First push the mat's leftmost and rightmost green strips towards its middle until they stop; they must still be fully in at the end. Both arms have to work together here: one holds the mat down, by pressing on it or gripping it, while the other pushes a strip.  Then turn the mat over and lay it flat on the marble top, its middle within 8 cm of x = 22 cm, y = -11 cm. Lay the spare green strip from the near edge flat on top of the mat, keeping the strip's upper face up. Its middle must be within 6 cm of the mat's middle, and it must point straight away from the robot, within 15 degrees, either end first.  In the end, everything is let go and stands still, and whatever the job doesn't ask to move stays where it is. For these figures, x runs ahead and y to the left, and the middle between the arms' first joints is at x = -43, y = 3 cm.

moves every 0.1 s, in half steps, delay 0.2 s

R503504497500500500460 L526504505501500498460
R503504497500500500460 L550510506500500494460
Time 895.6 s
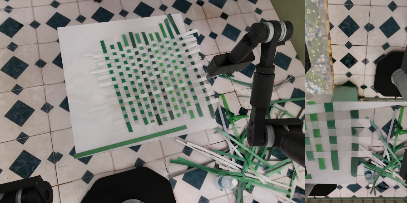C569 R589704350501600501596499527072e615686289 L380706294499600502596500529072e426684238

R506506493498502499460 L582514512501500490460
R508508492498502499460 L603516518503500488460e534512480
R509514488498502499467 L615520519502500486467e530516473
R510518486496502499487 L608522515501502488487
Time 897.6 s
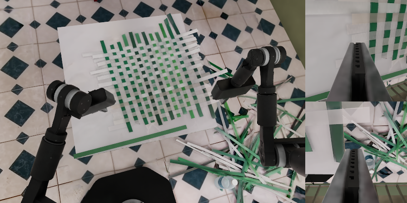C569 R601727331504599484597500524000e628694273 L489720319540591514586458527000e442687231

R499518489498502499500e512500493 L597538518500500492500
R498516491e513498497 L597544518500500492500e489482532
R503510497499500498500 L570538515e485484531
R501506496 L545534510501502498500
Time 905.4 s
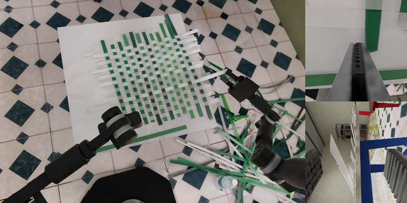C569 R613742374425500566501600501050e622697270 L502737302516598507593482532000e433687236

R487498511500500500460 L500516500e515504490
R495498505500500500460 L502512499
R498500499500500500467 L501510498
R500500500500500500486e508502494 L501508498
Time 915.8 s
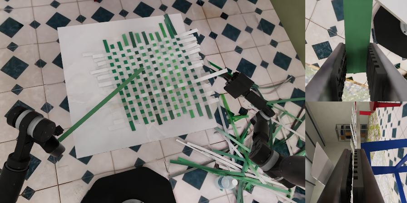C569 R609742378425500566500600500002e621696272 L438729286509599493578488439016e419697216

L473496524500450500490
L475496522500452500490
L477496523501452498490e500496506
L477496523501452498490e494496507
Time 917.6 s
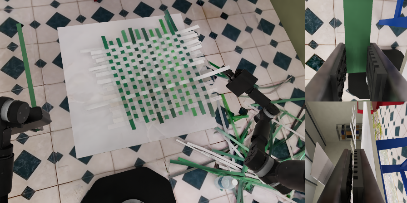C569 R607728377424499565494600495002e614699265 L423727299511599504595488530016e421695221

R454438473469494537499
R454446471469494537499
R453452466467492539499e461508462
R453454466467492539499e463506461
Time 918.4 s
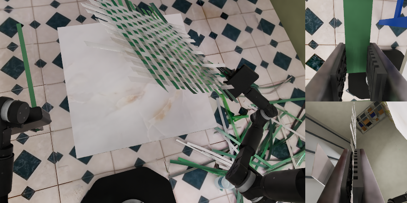C569 R590708365421487560450570449002e598701253 L423727299511599504595488530016e421695220

R457480451464490532499e471502446
R457484447462488531499e477502442
R456490442460488531499
R457490445460490531499
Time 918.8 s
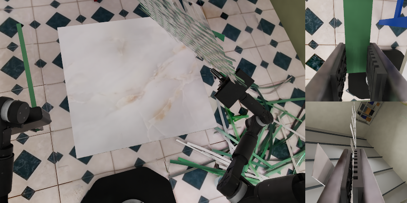C569 R581703354420484558441538429002e589701244 L423727299511599504595488530016e421695220

R457492445460488531499
R455496444460488531499e485496434
R457502445461490529499e493496426
R455508436460488526499
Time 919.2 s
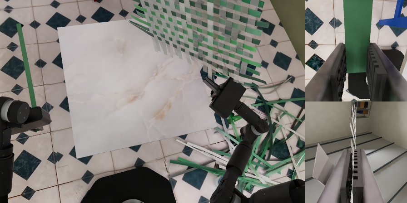C569 R573700344419482556443500418002e583700233 L423727299511599504595488530016e421695220

R457510438458488526499
R456512440458488526499
R458514443458490524499e509490424
R458514441456490523499e523492415
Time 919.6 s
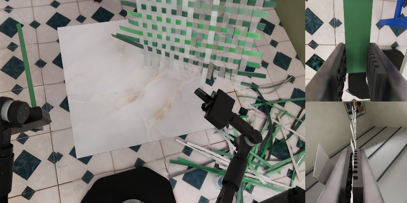C569 R564703331418484554454462420002e580698219 L423727299511599504595488530016e421695220

R453524429456486523499
R452528433457488521499
R450532434455490521499e506478427
R446534431455492521499e517478422
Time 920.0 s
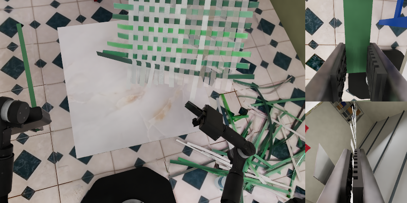C569 R553708317416487553473426438002e581694203 L423727299511599504595488530016e421695220

R443544422453490518499
R442546424453492518499
R442548426453494518499e507470436
R440552425452494518499e522474435
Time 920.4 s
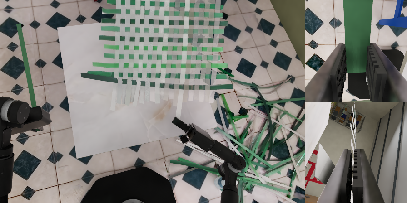C569 R542715304414492551486408463002e581689192 L423727299511599504595488530016e421695220

R445558429459492514499
R450558439464492511499
R466558464477496508499e530502488
R481558485491500504499e548516501
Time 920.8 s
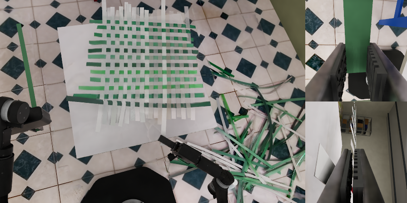C569 R531727290412499548498400496002e583685183 L423727299511599504595488530016e421695220

R489550489
R495538496
R497526503e541518511
R498520506e552518508
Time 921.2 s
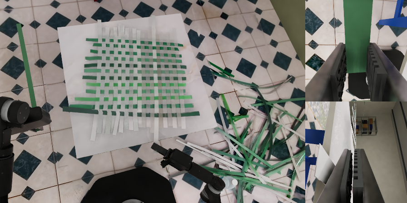C569 R528739288413500549500400501002e589687183 L423727299511599504595488530016e421695220

R496516499
R498514499
R499508502e521508506
Re522506502
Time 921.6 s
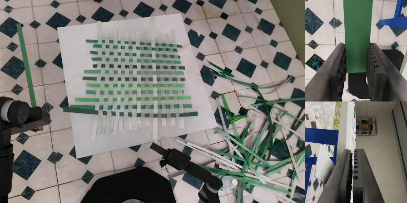C569 R528741288413500548500400500002e593689184 L423727299511599504595488530016e421695220

hold
hold
hold
hold
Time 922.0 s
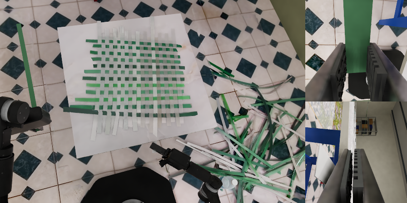C569 R528742288412500548500400500002e596690185 L423727299511599504595488530016e422695221

R500502500 L522500502501502498490
R500506500 L548500505501502496490
R500508500e526508505 L580500510502504494490
R500510500e532508505 L603500512500504492490e517498505
R499506496498496499540 L613500510501504490490e511498507
R498502499498498499540 L603502510502506492490
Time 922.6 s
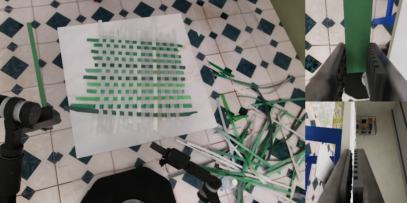C569 R528742289413500549500400499002e598690185 L438727301515599505594484529016e427695221

R500500500500500500529 L607500511502504492490
R500500500499500502508e520504501 L613500510502504492490e522494512
R517500490e535500495 L613500510502506492490e508492517
R533502478 L606502508502506494490
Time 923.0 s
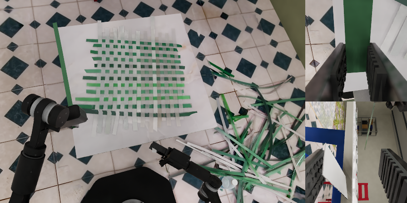C569 R528742289412499548500400500044e602691185 L463727304522597506594477525016e433693223

R546502475 L606500508502504492490
R554504471 L611498510502504492490e523486523
R556504470 L609500509500504492490e513484528
R558502468 L605500512502506494490
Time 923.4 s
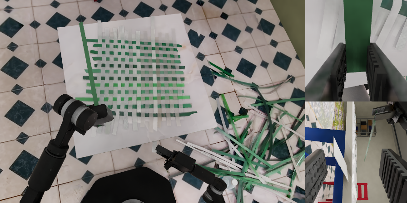C569 R537743283412499547501400500044e608690182 L487728306528596507593472523016e439691226

R551502473 L609498511502504492490
R541502478 L613496510503504490490e517476536
R522502489 L597508510502504494490e494476544
R509502496 L571522513502504499490
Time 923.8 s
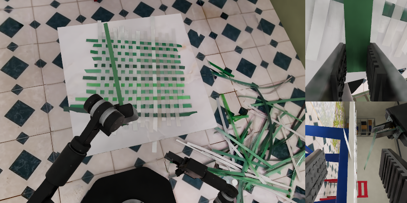C569 R546743278412499547501400500044e613688179 L508727308534594508592465520016e443687231

L551532512
L539538509e495482528
L519532505e487488523
L505524504
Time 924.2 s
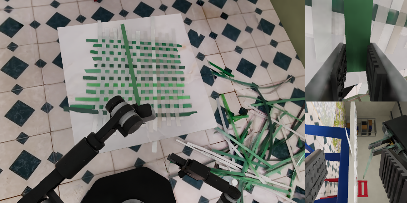C569 R547743278412500547500400500044e614688178 L521735310535593508591464518016e443684237

L501520502
L500518500
L500510500
Le491496510
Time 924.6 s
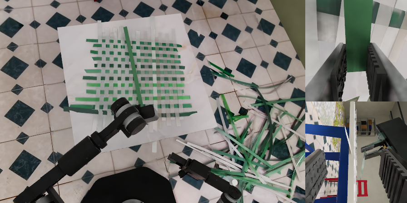C569 R547743278412499548501400500044e614688178 L521738311535593508592464519016e442683239

Le491496510
hold
hold
hold
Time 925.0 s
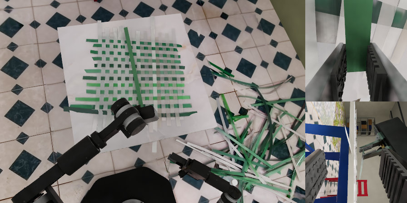C569 R548743278412499548501400500044e614688178 L521739311535593508592465518016e441683239

L500500500500500500514
L500500500500500500514
L500500500500500500508
hold
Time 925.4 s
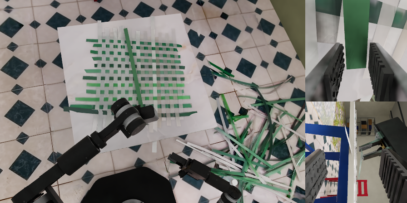C569 R548743278412499548501400500044e614688178 L521739311535594508592465518029e441683239

hold
hold
L492484498
L483468495
L467460493
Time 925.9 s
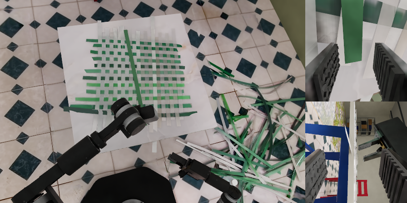C569 R548743278412499548501400500044e614688178 L520738310534594508592465518029e440683239

L455456490
L430464485
L409474483
L400480481
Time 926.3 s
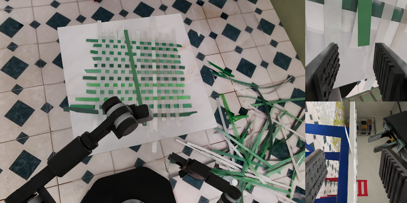C569 R548743278412499548501400500044e614688178 L511729308535593508592465518029e433685238

L401480481
L400480481
L398480478
L400480479
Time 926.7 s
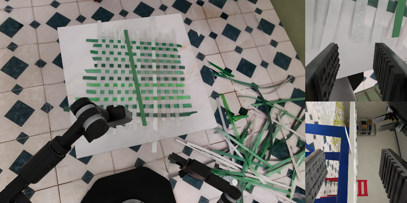C569 R548743278412499548501400500044e614688178 L491724304535593508592464519029e419689234

L401480481
L425484486
L443488489
L471496494
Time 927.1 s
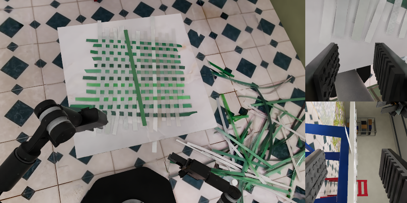C569 R548743278412499548501400500044e614688178 L472720300535593508591464519029e407690229

L490500499
hold
hold
hold
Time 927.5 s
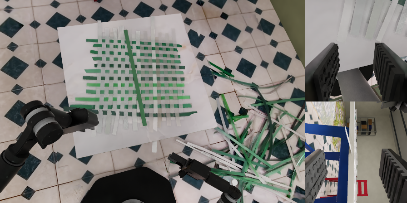C569 R548743278412499548501400500044e614688178 L468719299534594508592465519029e404690228

hold
hold
hold
hold
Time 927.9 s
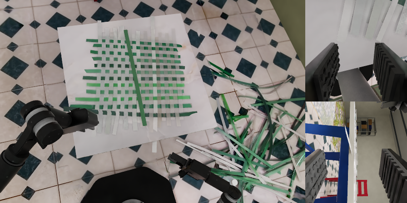C569 R548743278412499548501400500044e614688178 L468719299534594508592465519029e404690228

hold
hold
hold
hold
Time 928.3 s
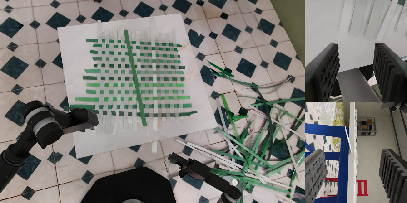C569 R548743278412499548501400500044e614688178 L468719299534594508592465519029e404690228

hold
hold
hold
hold
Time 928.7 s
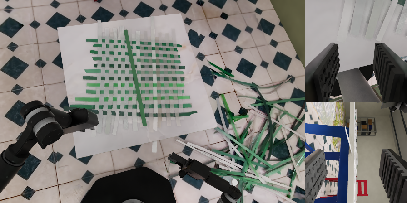C569 R548743278412499548501400500044e614688178 L468719299534594508592465519029e404690228

done
